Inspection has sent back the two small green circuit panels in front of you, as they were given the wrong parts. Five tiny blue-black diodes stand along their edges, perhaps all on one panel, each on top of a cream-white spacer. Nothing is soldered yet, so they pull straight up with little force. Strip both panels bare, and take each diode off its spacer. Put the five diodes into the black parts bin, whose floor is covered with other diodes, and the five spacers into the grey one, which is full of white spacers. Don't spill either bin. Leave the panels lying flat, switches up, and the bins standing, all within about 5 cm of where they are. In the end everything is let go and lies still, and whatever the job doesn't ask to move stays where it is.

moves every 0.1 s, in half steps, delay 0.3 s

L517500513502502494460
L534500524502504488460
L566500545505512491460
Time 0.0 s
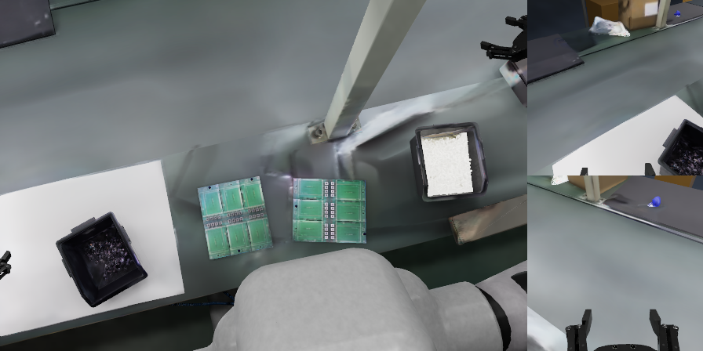C578 R622737371442557558572503570070e634702257 L380732263520556580596504473071e430683159

L590498560510516495476e494496504
L609498568510520497488e490492505
L616504562503524497500
L620508557501528498500
L620512555500530500500
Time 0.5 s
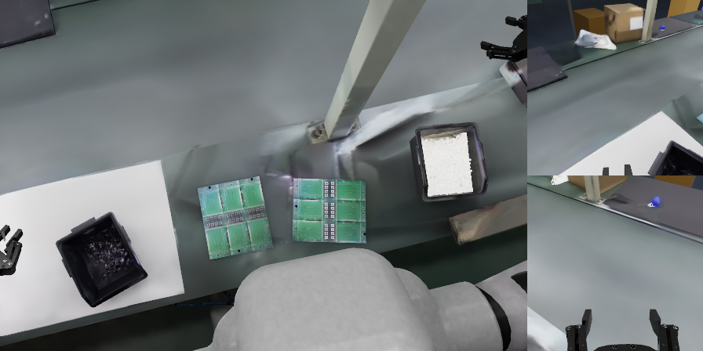C578 R622737371442557558572503570070e634702257 L394732273529551581594500466017e428683161

L620520550495532502500
L621526547492534505500
L622536540490538509500
L622544534489540511500
L616552527486544514500
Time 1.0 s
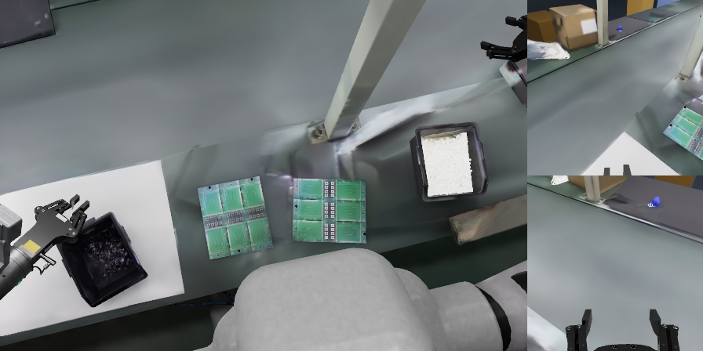C578 R622737371442557558572503570070e634702257 L424736287548552571583500444016e421681168

L605546521489540513500
L565536510491528513500
L549542500488528519500e500558539
L545528511493522512500e518598513
L576524531496528509500
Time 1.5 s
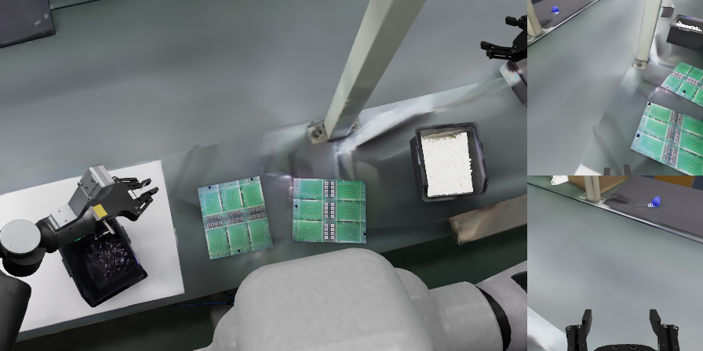C578 R622737371442557558572503570070e634702257 L452747294563563546560500420016e405672190

L578544521494536521500
L588542523494538521500
L560528517496528516500
L542516514499518508500
L516508508500508506500
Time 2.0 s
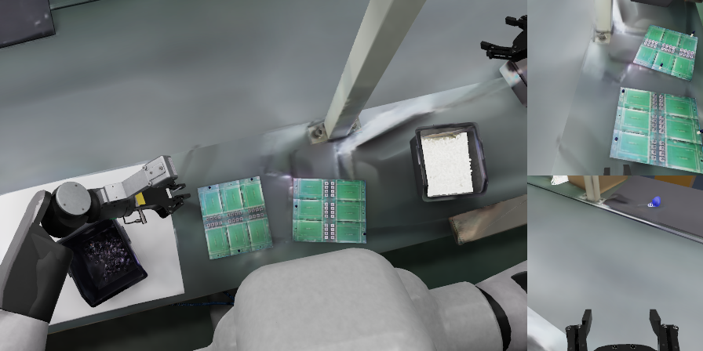C578 R622737371442557558572503570070e634702257 L467760294559578521535499406016e408690201

L507502505
hold
hold
hold
L507510505
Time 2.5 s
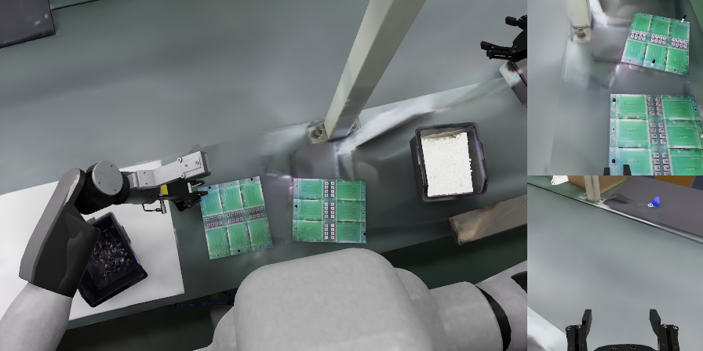C578 R622737371442557558572503570070e634702257 L474763296556582514524500403016e411698210

L512518509
L516522508
L514524508
L511518504
L507512503e496494509
L503506503501500498484e493490506
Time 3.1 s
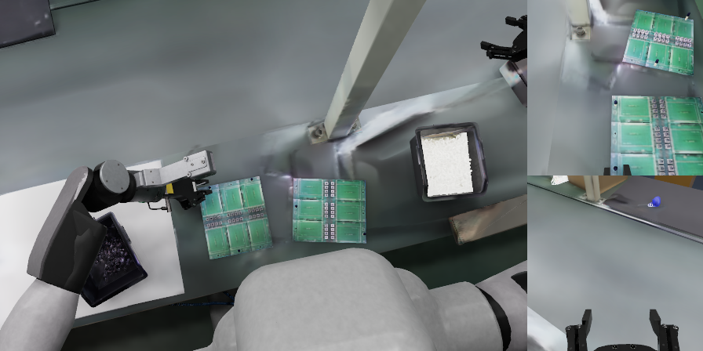C578 R622737371442557558572503570070e634702257 L476767297555582514524500403016e413700211

L498502499500500500484
L497500501500498500494
hold
hold
hold
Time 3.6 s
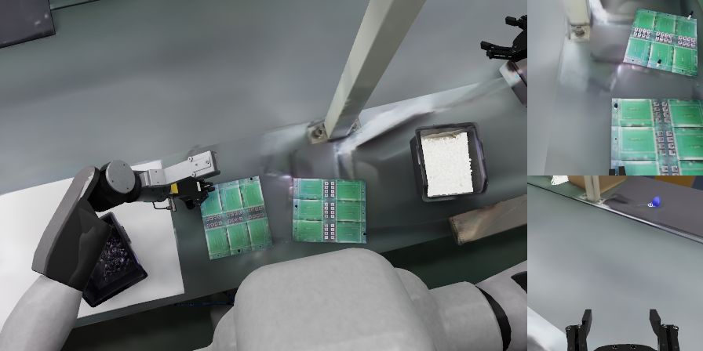C578 R622737371442557558572503570070e634702257 L478769298556582514524500403004e413700213

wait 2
L500492500
L500486500
L500474500
L500466500
L499466502
L499472502
L499484502
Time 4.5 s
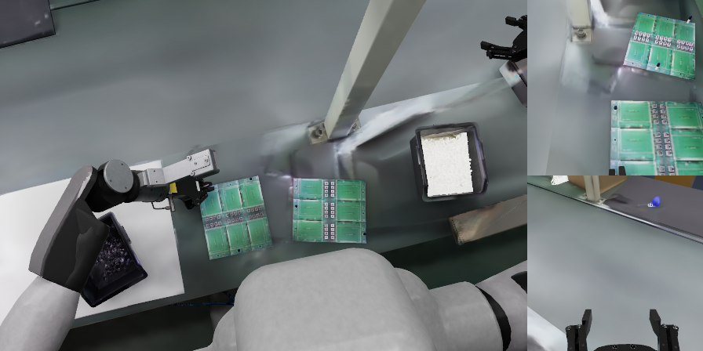C578 R622737371442557558572503570070e634702257 L477766298556582514525499403004e412699213

L501494503e493488506
Le493490506
hold
hold
hold
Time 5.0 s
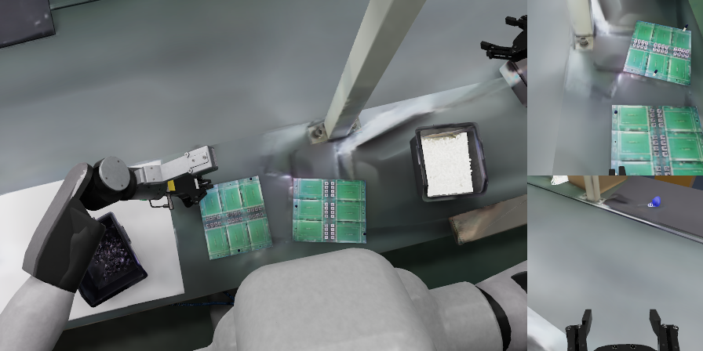C578 R622737371442557558572503570070e634702257 L477762298556582514525500403004e410697213

R484500485504498500460 L494494500500494500497
R470500473508498497460 L485488499500486500497
R438504444506494500460 L472480496499474502497
R416504423507492505474e498520409 L462476494499464502497
R403508413504490506486e497516402 L455474489500460500497
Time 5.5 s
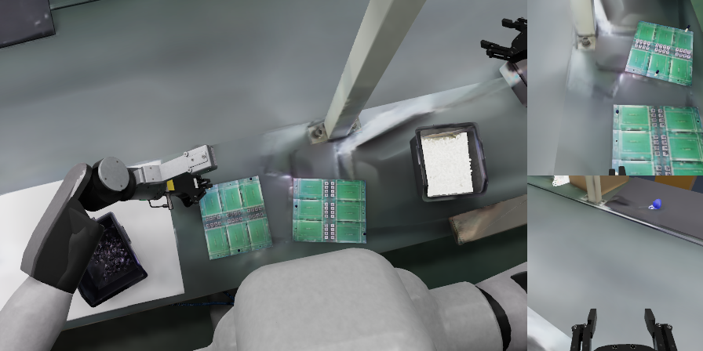C578 R620736370442556559571501570049e633703254 L477761298556582516528500404004e410695211

R399514406501488503495 L453476484500460500497
R393510410501488503500 L450480479497462501497
R392508413501488503500 L451482477497462501497
R390510419499486502500 L451484477499464504497
R389512421499486502500 L451488471497466503497
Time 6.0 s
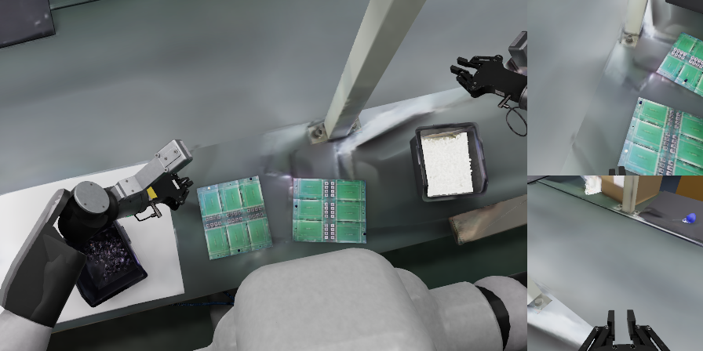C578 R597736351435551557566499575014e631709235 L466753298547581534559500419004e406685200

R386514424498484499500 L452490469497468501497e505454453
R383516425496484499500e491496462 L452496462495470502497e537538416
R382516429497482497500 L447496460496464499497e556568393
R382520429495480496500 L449494465499464497497
R380522434496480494500 L456496468501468498497
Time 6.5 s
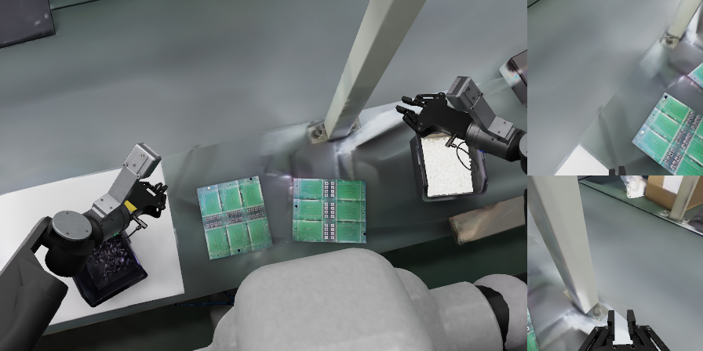C578 R569739332429551549556499583014e625712221 L454748294534582547580501440004e404669191

R378522438497478492500 L456496468501470498497
R374520443495476492500 L456500464500474500497
R375522447495476490500 L456500464500474500497
R372524453496476488500 L458502460498476499497
R372526455496474488500 L459502461500478500497
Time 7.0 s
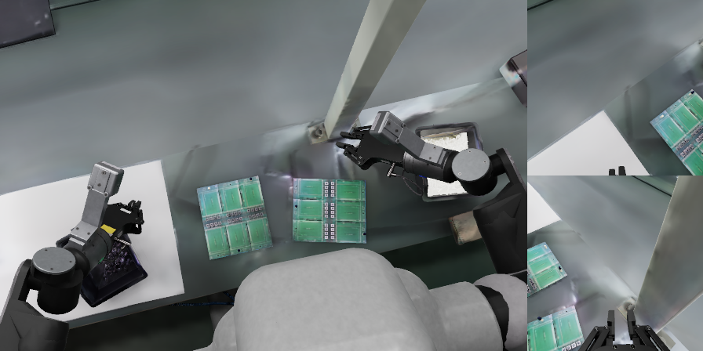C578 R540745316426558534541500591014e623713222 L441747285520582554594500465004e418680170

R371526461497474486500 L461502457500478500497
R372530466498474484500 L463502456498480499497
R372530470498472482500 L463502456498482499497
R375532473499470480500 L465500457500482500497
R387526482501474481500 L471502459500486500497
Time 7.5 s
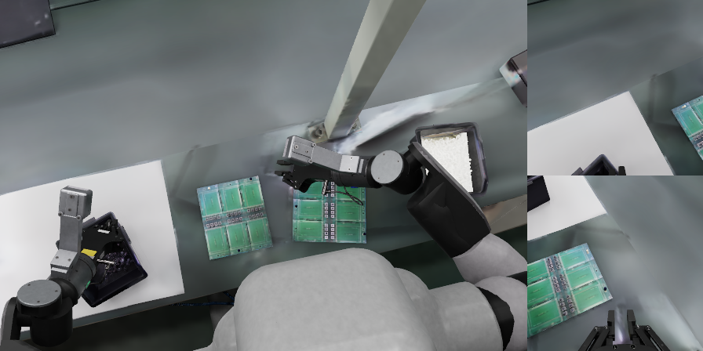C578 R509755304429569515522501598014e615721241 L431747276509582557599500485004e430680158

R400524487502478484500 L474502462497488501497
R430518492502484488500 L482502474497492501497
R455512495501488492500 L489500483
R478504500500494496500 L497500490e517508494
R493500502 L500500496e515514495
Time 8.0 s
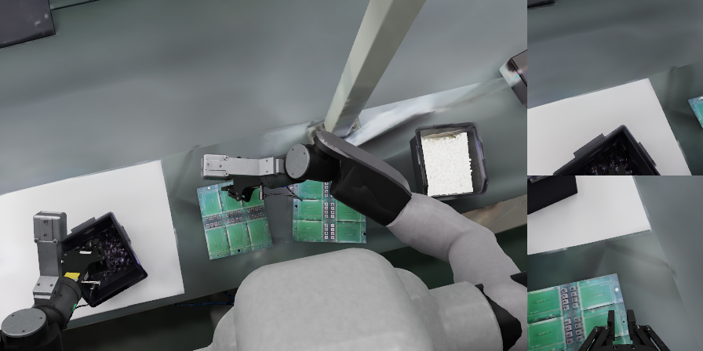C578 R483763298440580500501500600014e594726263 L423747267502582558600500497004e437673151

Le514518497
hold
hold
hold
hold
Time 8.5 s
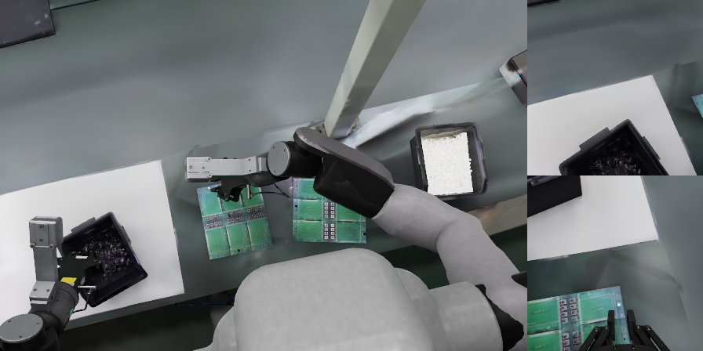C578 R478764297443582498497500600014e589725268 L421747265501582557600500498004e439673150

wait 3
R492512499 L501520496
R484524498 L503540493
R480530497 L502562488
R480532497 L502572488e509534504
R486524497 L503564493e513540505
R491514496 L502548501
R494506498500500500486 L499524502501500498514
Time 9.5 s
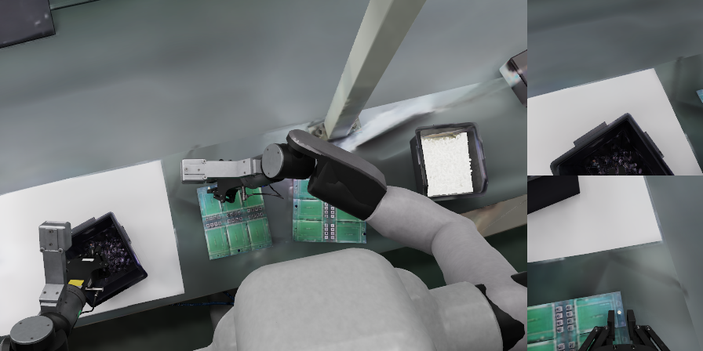C578 R476769297443582498497500600014e587726267 L422756263501582557600501497004e439674151

R496502499502500501486 L498508499500500500512
R499500502502500501495 L497500501500500500509
R500500500
hold
hold
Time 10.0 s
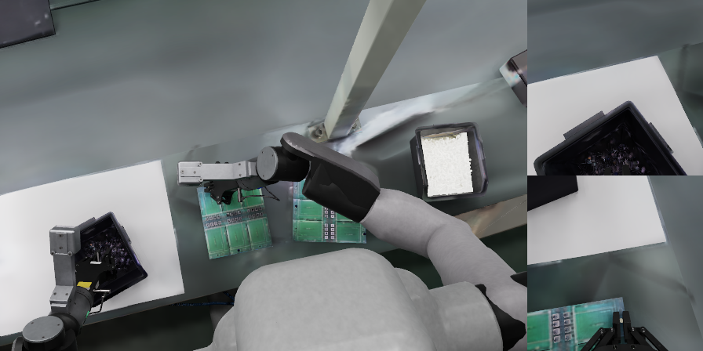C578 R474771297443582498497500600003e585726266 L423764263502582557600500497014e440679151

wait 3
R500496500 L500488500
R500494500 L500476500
R500484500 L502456501502514501500
R500474500 L503440499500528500500e496474494
R499468502e493500502 L497442497499538504500e484474502
R499468504e493500502 L494450500500544504500
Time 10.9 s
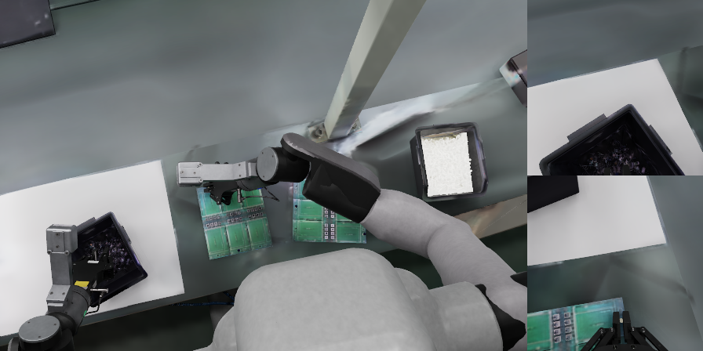C578 R474771297443582498497500600003e585726266 L423761263503582557600499496014e439678151

R497480501 L494476498499528502500
R497492501 L493496497499506502500e497502501
Le508510497
hold
hold
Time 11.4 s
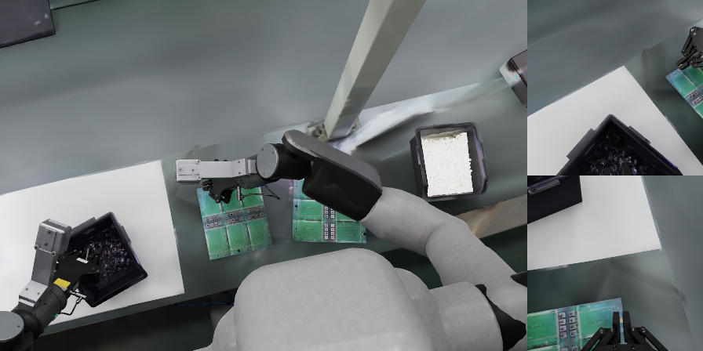C578 R474765297443582498496500600003e584726267 L423750263518582554595500468014e435672152

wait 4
R518494503499504502498 L510500506503502499500
R536490505500506506498 L521500512505504498500
R573484506498512510498 L542498525510508497500
R600478508499516513498 L558498533512512496500e512538502
R616478510500518511498 L570498540513516494500e507542509
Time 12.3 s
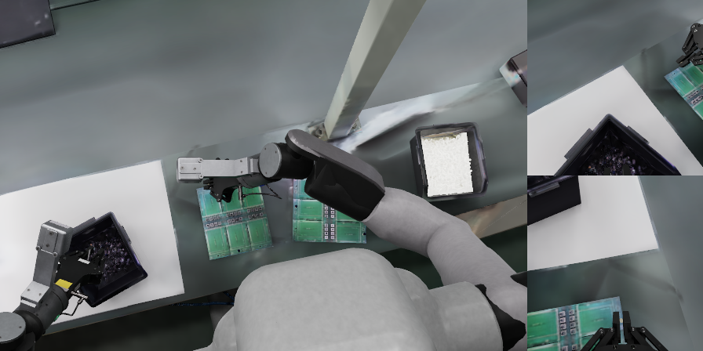C578 R476763297441581499498499600003e587726265 L424750264519581555595500468014e436674152

R621482508500518511498 L571494544516516493500
R623482509501518509498 L572496543512518496500
R626486508500518506498 L572498541508520497500
R624488507500518504498e571460405 L572498543506522496500
R626490508499520502498e563454404 L572500543505524498500
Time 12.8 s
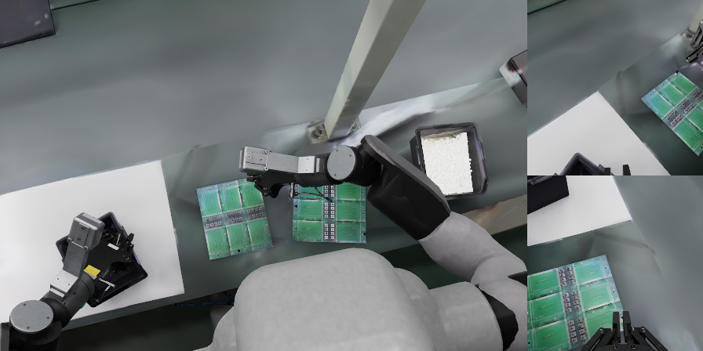C578 R500756301433574508512500599003e608724249 L440750272529574560590500457014e435680155

R624492505497520501498 L570504540504526500500
R628494508500518500498 L568508539503526499500
R626496506499518497498 L568512541500528500500
R626498506498520495498 L568514541499530502500
R626498506496520494498 L566516540499532504500
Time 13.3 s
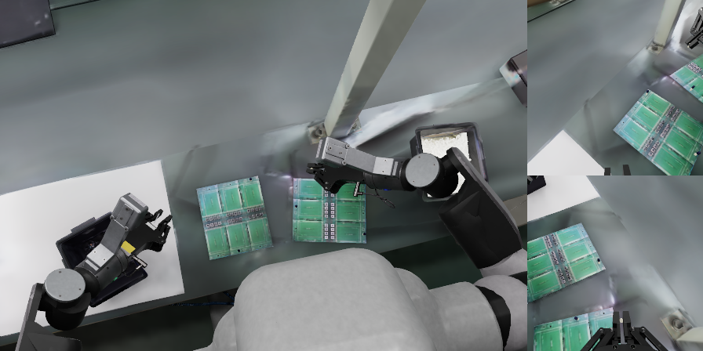C578 R531751304431570520527500596003e624714228 L458751282543571556580500439014e424684166

R626500508497518492498 L563518542498532506500
R627504510495518490498 L561518543497534507500
R625504509493520491498 L564518546497536507500
R622504511494520489498 L563518548499536508500
R622504511494518489498 L563520548498536510500
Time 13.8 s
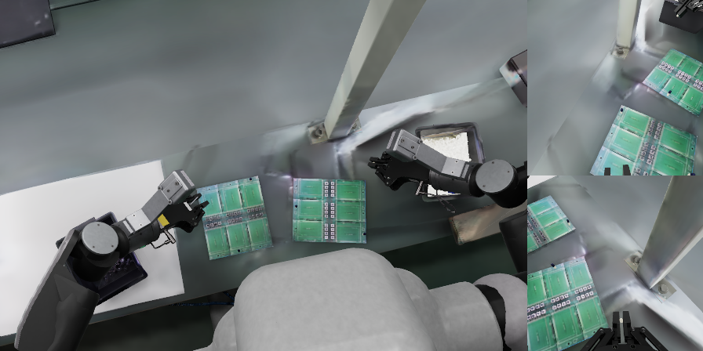C578 R562749307438573529542499591003e630703212 L476756290554574540560499420014e413691188

R608502509494516489498 L555520540498532510500
R595502509494514489498e526462499 L550518536498530510500
R564502505495510492498e527462502 L533514526499522508500
R547506501495506492498 L523506519500514504500
R522504500 L509504510
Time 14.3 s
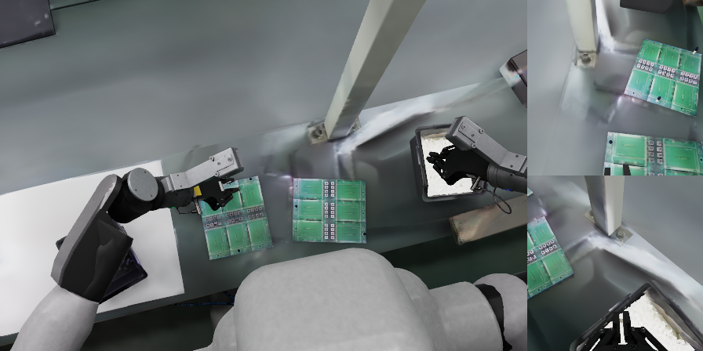C578 R590749310449579534556500583003e632697207 L491763298557580519532500405014e416705211

R509502499 L502500505
hold
hold
R506514502 L505510504
R513526505 L514518508
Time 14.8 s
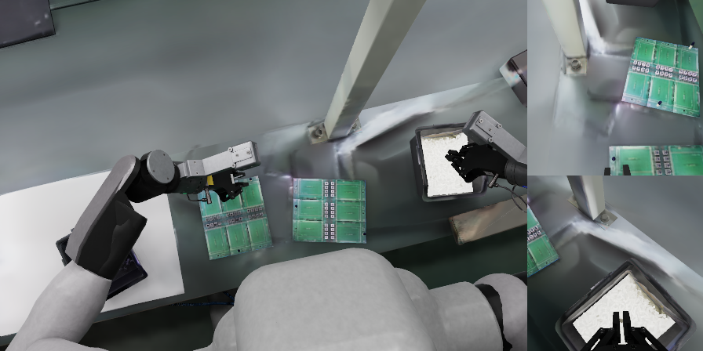C578 R598750311454582534559500581003e635693208 L495764301556582513523500403014e419707220

R516538508 L521520508
R515544510 L521520508
R509538505e507496509 L513516505
R501530503e506494507 L509510504
R499518497500500500514 L504504501500498500485e495496507
R499506497499500502511 L502502501500500500485e494494504
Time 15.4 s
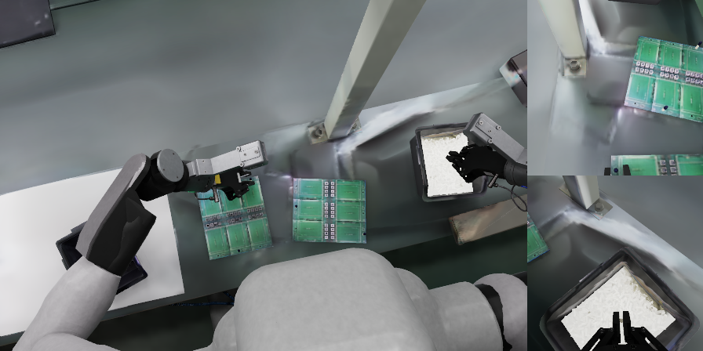C578 R601758312454582534559500581003e635694210 L499769302556582513523500403014e421709222

R500502500500500500508 L496500500500500500494
hold
hold
hold
hold
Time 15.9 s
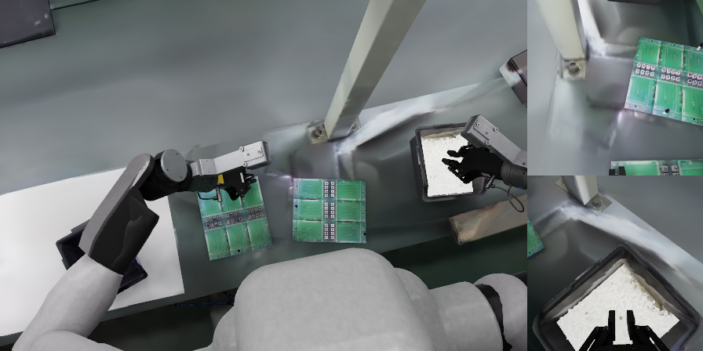C578 R601760312454582534559500581013e636693210 L500769303556582513523500403003e421709223

hold
R500492500 L500494500
R500482500 L500488500
R500466500 L500474500
R500456500 L502466501
R502458501 L501466503
R503464499 L501470503
R501480498e509484499 L499482502
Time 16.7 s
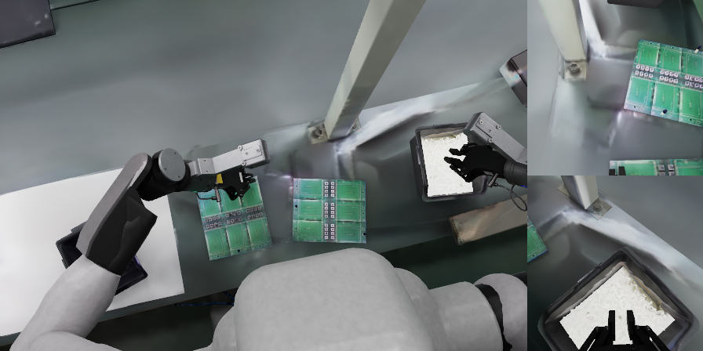C578 R601756312454582534559500581013e636692210 L499766302556582513524500403003e421709223

R500494500e508486501 L499492502e493490508
Le493492506
hold
hold
hold
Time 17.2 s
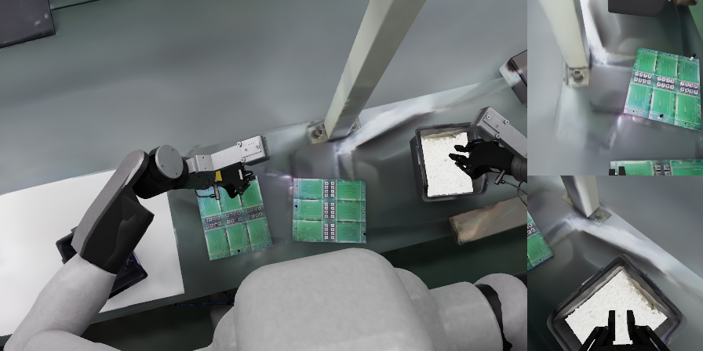C578 R601750312454582534559500581013e637690210 L499762303556582514524500403003e419707223

R482500497500496500500 L486492497499492502497
R463500496500492500500 L472486496499484502497
R424500492500486500500 L442474489500472500497
R397500490500482500500 L420468480500462500497
R378498487499478502500 L406468472500456500497
R376498489501476503500 L404470465500458500497
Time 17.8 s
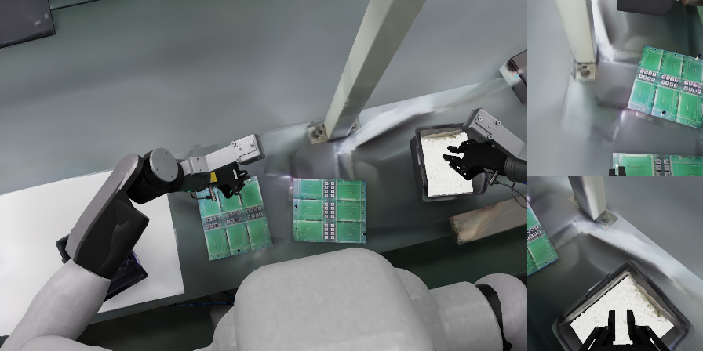C578 R596750312453582532556500583013e638690211 L495759302554582518532500405003e417705219

R374498488502474501500 L403476458497460501497
R374500488500476500500 L402480454497462501497
R373504490500476500500 L405484446497464501497
R373506490502474501500 L406490443497466503497e522450393
R375508491504474501500 L409496437497468503497e547474389
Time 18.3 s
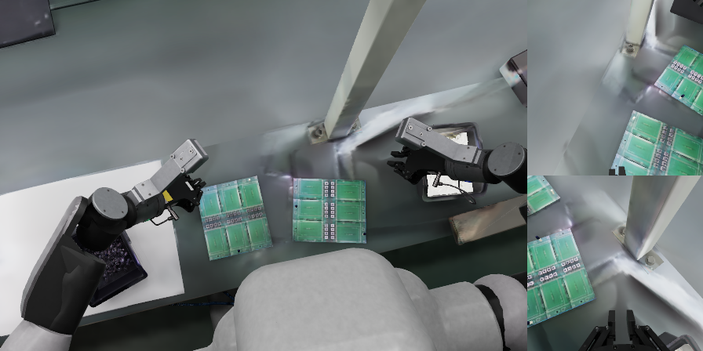C578 R567751308448582523540500592013e641692224 L472750296545581538564500424003e412694196

R376510493504476501500 L410498433498470499497
R376514495501476503500 L411502429498472499497
R373516496501476503500 L411504429498472499497
R375520497501478503500 L416504429498476499497
R376522493501478503500 L418504428498478499497
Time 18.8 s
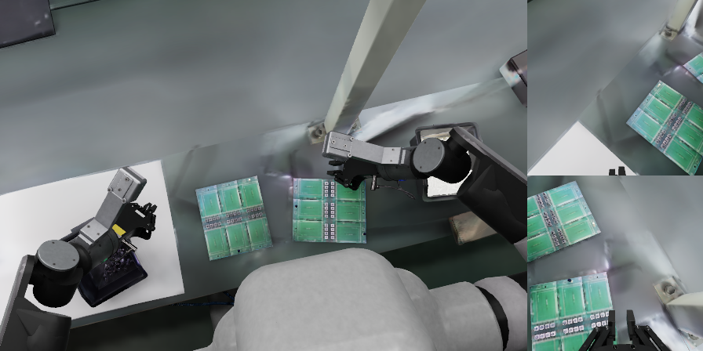C578 R536756304445583511520500598013e636702247 L448747283532582548583501444003e420684171

R391522493501480503500 L427504433497480501497
R406520494499482502500 L438504440497484501497
R435516496500488500500 L457502456498490499497
R456508498502492501500 L469504469500494500497
R479504498 L484502485e517508494
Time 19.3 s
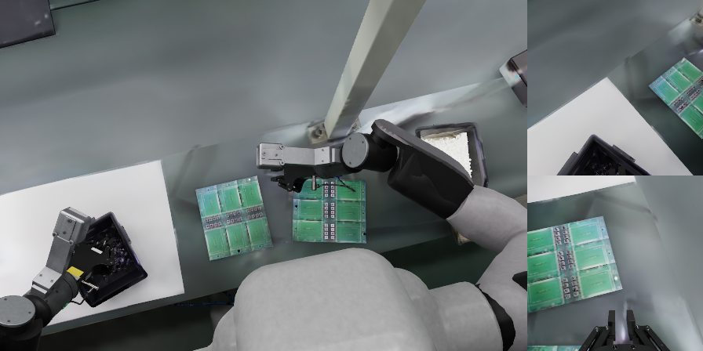C578 R508762302443582501502500600013e617715264 L429747267523582553592500460003e436680154

R492500499 L492502493e511510498
hold
hold
hold
hold
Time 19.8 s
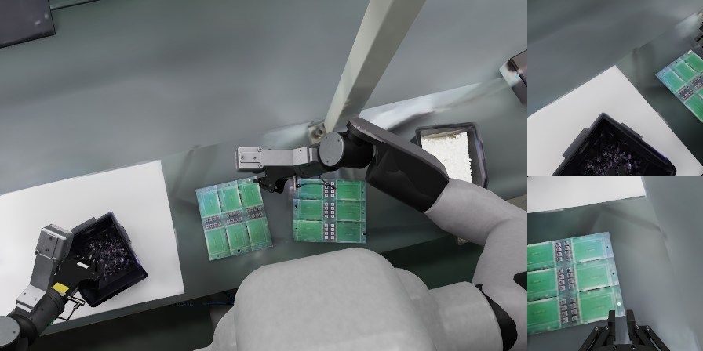C578 R501764302443582499497500600013e610718268 L424747261521582554593500463003e441679151

hold
hold
R501502498
hold
hold
hold
R501500498
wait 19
R492514499 L500520500
R485526501 L500540500
R480532497 L500560500
R477532498 L502570501
R482524497 L502560501
R488516498 L502546501
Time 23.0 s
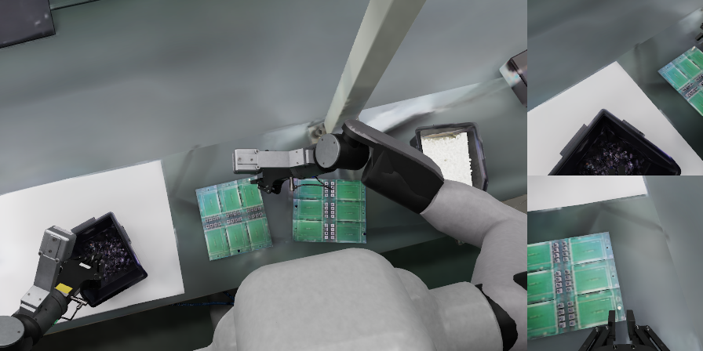C578 R499767302443582499497499600013e609719267 L424753261521582554593500463004e441680151

R494508498500500500487 L501524503500500500514
R497502497500500500487 L501508503500500500512
R498500499500498500495 L499498502499500502509
hold
hold
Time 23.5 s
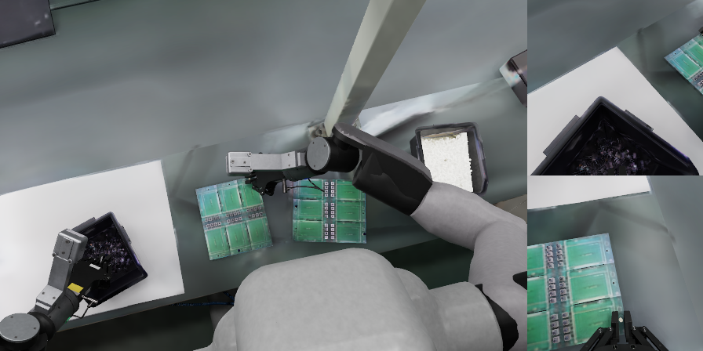C578 R496772302443582499497499600004e606720267 L424764261522582554593499463010e439683153

hold
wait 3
R498496499 L500490500
R498492499 L500478500
R500482500 L500456500
R500474500 L500440500
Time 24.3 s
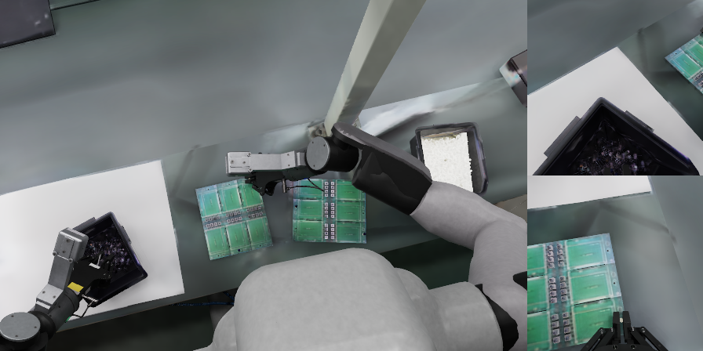C578 R496772302443582499496499600003e606720267 L424764261521582553593500464014e439683153

R499470502 L500442500
R501468503 L500450500
R501480503 L501472498
R501492503 L500492500e509508499
Le506510500
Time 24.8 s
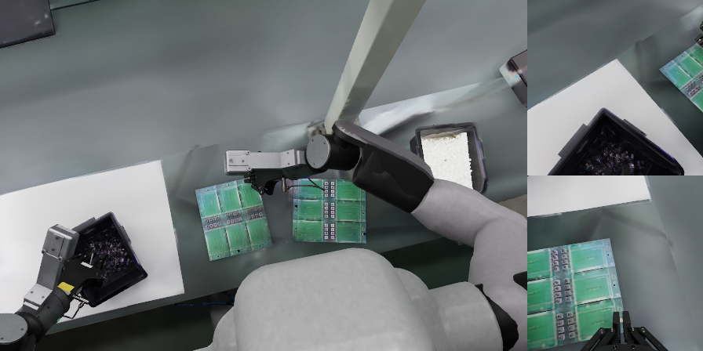C578 R496766301443582498496500600003e606720269 L424751261521582553593500463014e440681152

hold
hold
hold
hold
hold
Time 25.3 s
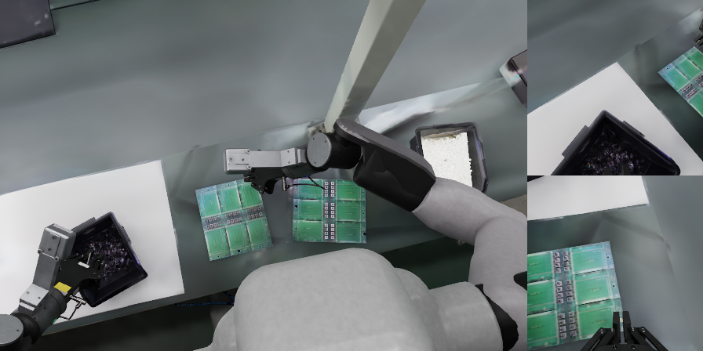C578 R496765302443582498496499600003e607719268 L424750261521582553593500463014e441681151

R519494501498504499498 L519500505503508497500
R537486504498508499498 L537500510508516497500
R573476505500514500498 L570500518510530495500
R599470506500518500498 L595500526514540492500
R619472507500522500498 L611498530512544492500
R624472507501524498498 L613500530509544493500
R627478504501522498498 L618500533509544493500
R627480504499522497498 L616504532507540494500
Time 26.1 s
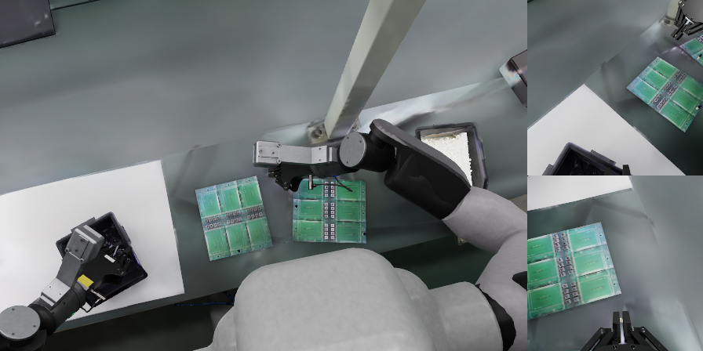C578 R511759303442582504507500600003e618715261 L440750266537576553582500443014e437681154

R632486503499524497498 L616506532503538497500
R632488503499522497498 L616510532503536499500
R633496500497522497498e542428403 L614514531502534501500
R633498500497524497498 L613516530499532502500
R635504500497524497498 L611518534500530506500
